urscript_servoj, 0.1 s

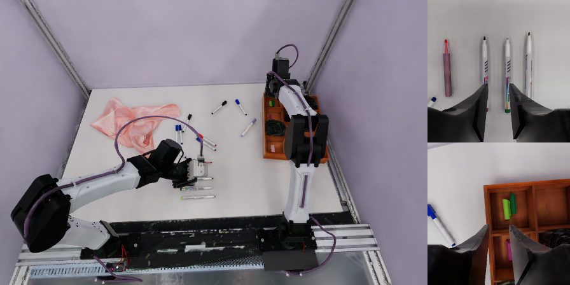R joints -1 129 113 -24 9 7, 600 -334 123, 74 -15 -65, -21 -98 -1, 26. L joints -45 83 47 -15 24 38, 211 20 81, 10 -70 -71, -99 -2 -13, 26. Camera -126 -48 864, 54 -2 -84, -4 -100 0
servoj([-0.0225, 2.2563, 1.9646, -0.4238, 0.1544, 0.1234]) # right
rq_move(178) # right
servoj([-0.7921, 1.4548, 0.8170, -0.2564, 0.4231, 0.6662]) # left
rq_move(177) # left

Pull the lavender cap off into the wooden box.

servoj([0.0628, 2.1196, 1.7846, -0.3487, 0.3200, 0.2887]) # right
servoj([-0.7914, 1.4574, 0.8234, -0.2541, 0.4280, 0.6631]) # left
